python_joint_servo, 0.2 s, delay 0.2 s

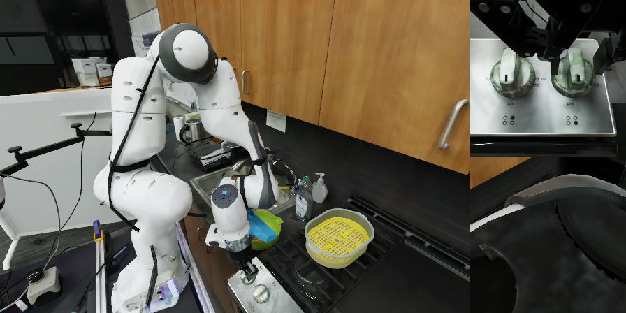R joints 39 15 -39 -166 128 169 49, 233 -81 231, 16 0 -99, -6 100 -1, 42. Camera -5 -503 912, 41 79 -46, 88 -48 -4
arm.servo_j([0.673, 0.258, -0.689, -2.896, 2.238, 2.944, 0.857])
arm.gripper.move(0.042)

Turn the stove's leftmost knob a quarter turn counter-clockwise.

arm.servo_j([0.668, 0.241, -0.691, -2.901, 2.230, 2.948, 0.865])
arm.gripper.move(0.025)
